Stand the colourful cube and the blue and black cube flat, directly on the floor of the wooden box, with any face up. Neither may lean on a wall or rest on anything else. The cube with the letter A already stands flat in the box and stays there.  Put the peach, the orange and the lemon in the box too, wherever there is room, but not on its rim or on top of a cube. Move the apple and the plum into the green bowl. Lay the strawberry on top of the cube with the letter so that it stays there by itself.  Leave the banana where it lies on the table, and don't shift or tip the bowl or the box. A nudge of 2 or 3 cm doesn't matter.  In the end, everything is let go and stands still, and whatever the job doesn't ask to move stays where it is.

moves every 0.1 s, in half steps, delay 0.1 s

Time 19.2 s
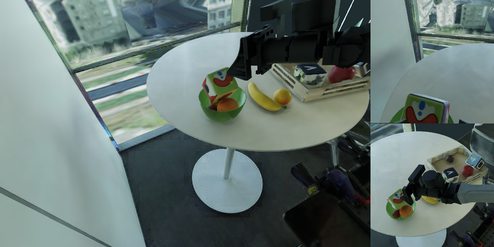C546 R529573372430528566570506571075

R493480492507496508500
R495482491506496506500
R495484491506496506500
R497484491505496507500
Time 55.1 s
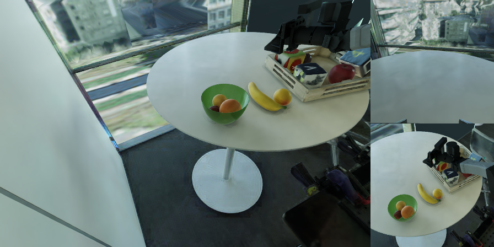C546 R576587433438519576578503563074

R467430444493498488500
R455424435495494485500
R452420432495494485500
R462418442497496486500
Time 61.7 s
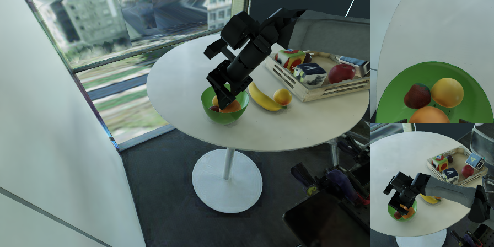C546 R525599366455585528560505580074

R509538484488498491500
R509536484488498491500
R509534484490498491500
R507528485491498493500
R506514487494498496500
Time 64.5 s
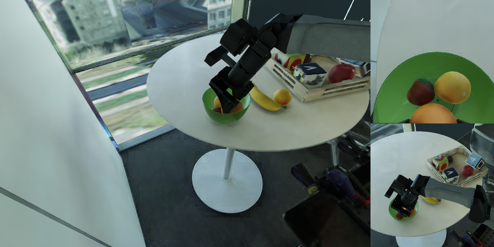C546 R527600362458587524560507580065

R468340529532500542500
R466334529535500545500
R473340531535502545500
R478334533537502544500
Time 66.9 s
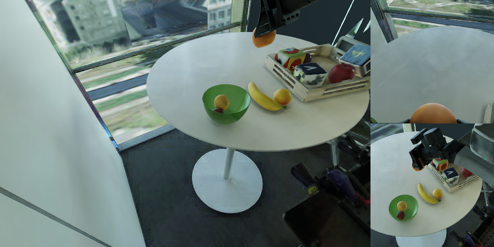C546 R558561406451553569581500559065

R555492582522518501500
R562492588522520501500
R551496577519518500500
R557498575518518498500
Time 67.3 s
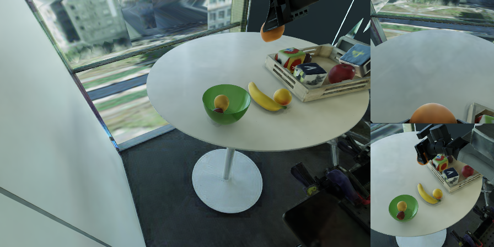C546 R567561414455551574585498553065

R560498576518518498500
R567500580518520498500
R558502573516518496500
R564502572516518496500
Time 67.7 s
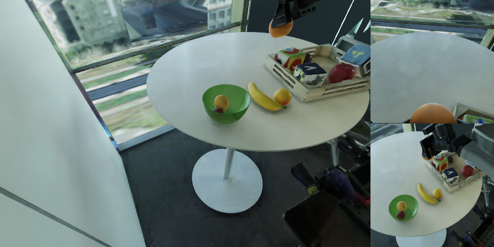C546 R577562420461549578589496546065

R569498573518518496500
R575488577522520496500
R563480569523516498500
R567482567522518496500
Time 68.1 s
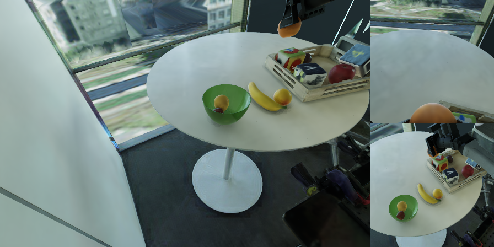C546 R587564426468549581592494540065

R571486566520518497500
R580492569519520495500
R567494563518518496500
R574494563518518496500
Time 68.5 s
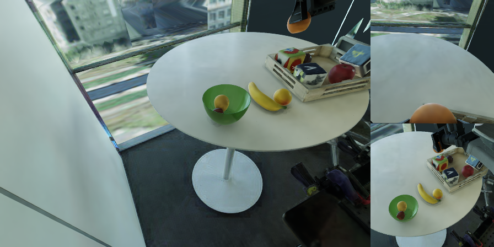C546 R597564431474547584594493533065

R577490561519518495500
R585484565521518494500
R572480559521516494500
R576484558519518495500
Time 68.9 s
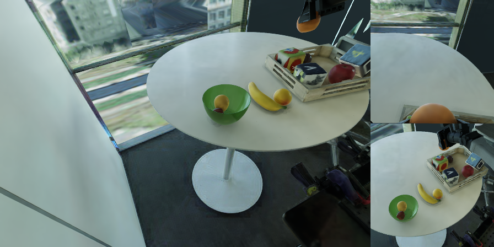C546 R608566435480546587596491527065

R580480556521518494500
R587476558523520494500
R574472552523516494500
R582474551521518494500
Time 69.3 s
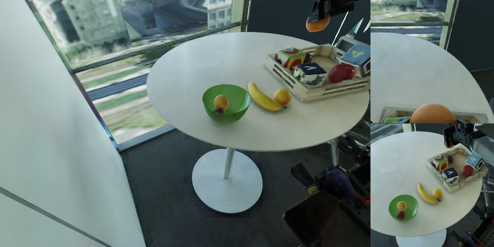C546 R619567439487544589597489520065

R586478550521518493500
R595482551521520493500
R578480546519516493500
R577494542516516492500
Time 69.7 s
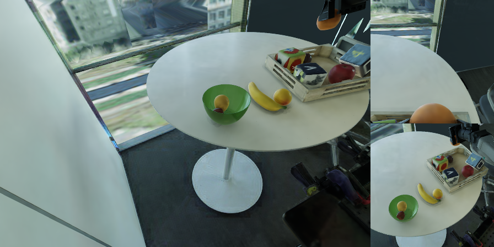C546 R631568442493543590598488514065

R576504540512516491500
R582518538507518491500
R570544534502516493500
R554564527494512494500
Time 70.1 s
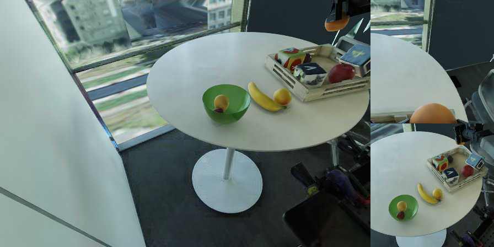C546 R640572444498545589599487508065

R537576521489510493500
R521558518492506495500
R516562515490506495500
R514560516490504495500
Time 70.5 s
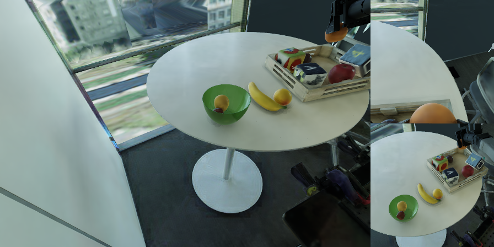C546 R643585444500552585599487508065

R515560518492504495500
R514546516494504494500
R516546514494504494500
R514536516498504494500
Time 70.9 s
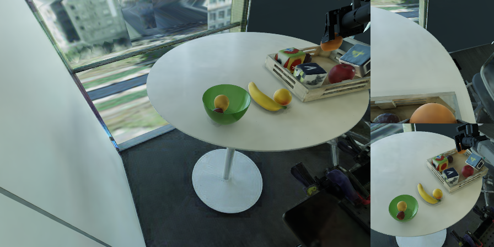C546 R643593445500558582599488509065

R514530516500504494500
R514522516502504493500
R514524516500504494500
R514526516500504494500
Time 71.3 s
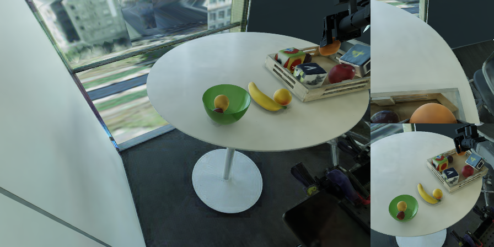C546 R643596445500559581599488509065

R514528516500504494500
R516528514500504494500
R514524514500504494500
R514522514500504494500
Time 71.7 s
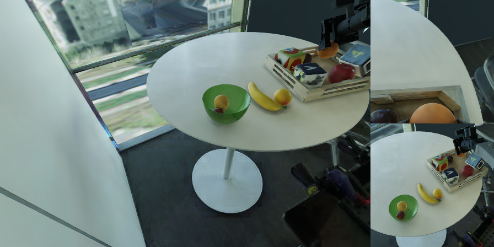C546 R643600445500561580599488509065

R514520514502504495500
R516514514502504495500
R516508514504504494500
R516508514504504494500
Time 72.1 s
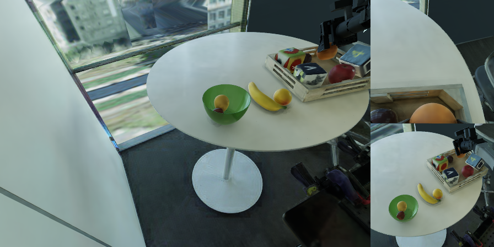C546 R643601445500561579599488509065

R516508514504504494500
R516508514504504494500
R514508514504504494500
R511506513505504496500
R509498514505502496500
R507486512506502498500
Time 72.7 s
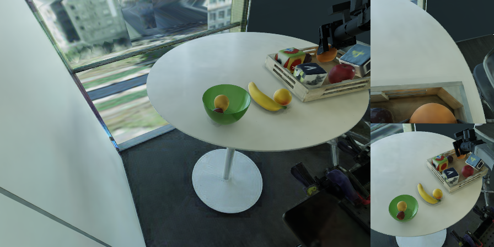C546 R644604446502562578599486508066

R505486509
R501488504
R500492500
R499494498
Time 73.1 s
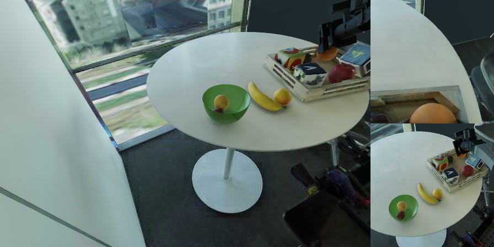C546 R645603447503560580599485507066

R499496498
R497496499
R499496498
R499496498
hold
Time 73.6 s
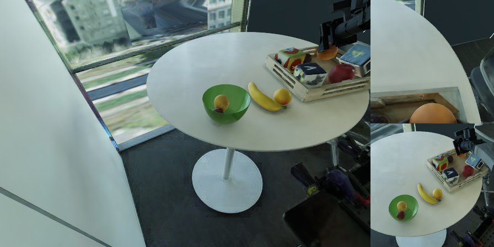C546 R645602447503560580599485507066

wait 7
R499500496500500500514
R497500497500500500509
R497500499500500500506
hold
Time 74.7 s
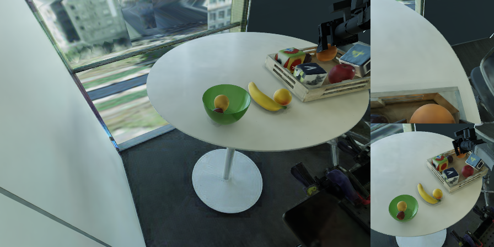C546 R645602447503560580599485507075

hold
hold
hold
hold
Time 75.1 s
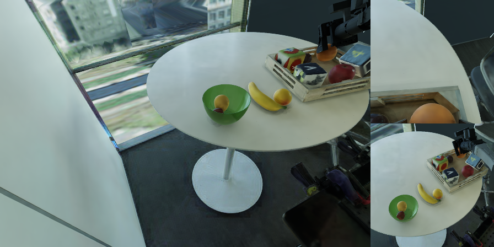C546 R645603447503561579599485507074

R498492501
R498490501
R499490503
R499484504
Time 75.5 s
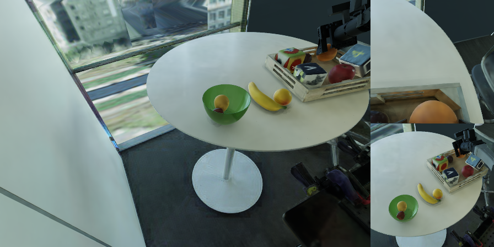C546 R645605446503562578599485507074

R499480504
R499480504
R499480504
R499484504
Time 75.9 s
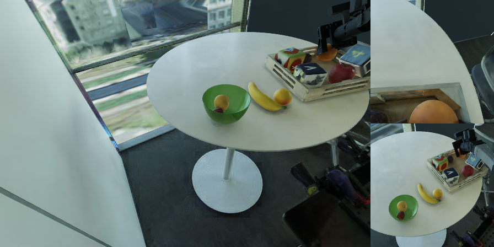C546 R645604446503561579599485507074

R499490504
hold
hold
hold
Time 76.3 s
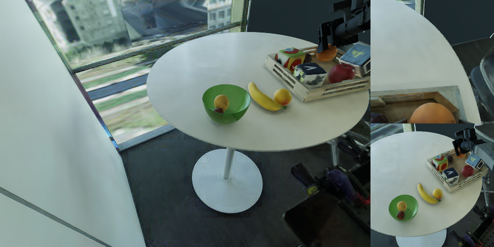C546 R645602447503560580599485507074

R501472504504500501500
R501444504511500500500
R500402506522498501500
R497366510530498500500
R470356505533486499500
R444366499533476497500
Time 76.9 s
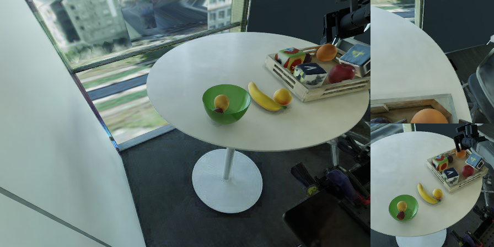C546 R645586448504550586599484505074

R421426488519468493484
R395478487506462494484
R382518485497456492494
R409538488492464495506
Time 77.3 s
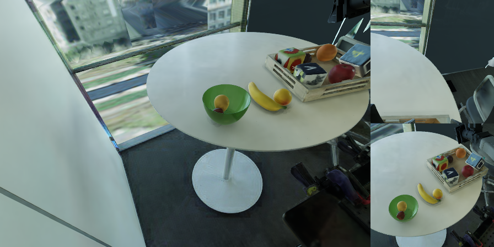C546 R634572446494540591597480516059

R417538481492466495500
R420522478494466494500
R411518473494462494500
R397510469495458493500
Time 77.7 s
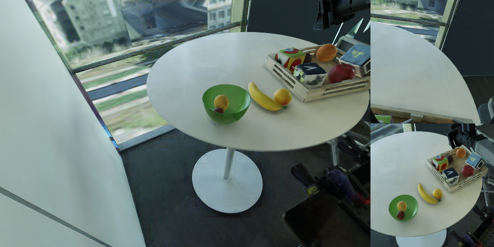C546 R623576444482544588593478529057

R388508462495456493500
R391512459495456493500
R396516455495456491500
R403520454493458492500
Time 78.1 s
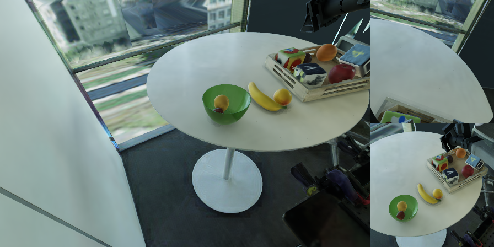C546 R608574439468544584585475546057

R407520455493458492500
R407522449493458492500
R406524440490456491500
R412526438490458489500
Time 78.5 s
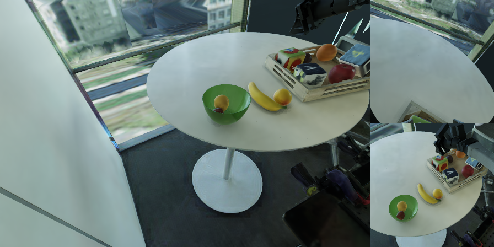C546 R595574434455544578575471560057

R410526435490458489500
R411530430488456490500
R417532430486458490500
R418534427486458490500
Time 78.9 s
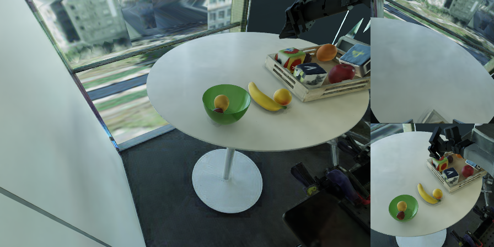C546 R581573428443545569562468572057

R419534423487456488500
R424530425488458490500
R424526419490456489500
R423524417490456489500
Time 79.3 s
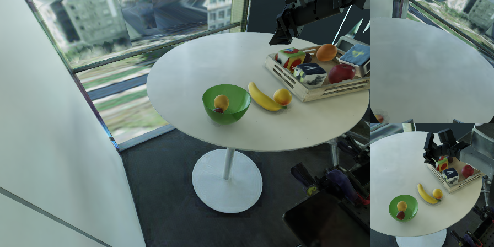C546 R570575420434549557546466582057

R430520419490458491500
R431520416490458491500
R431518414491456488500
R438516418492460490500
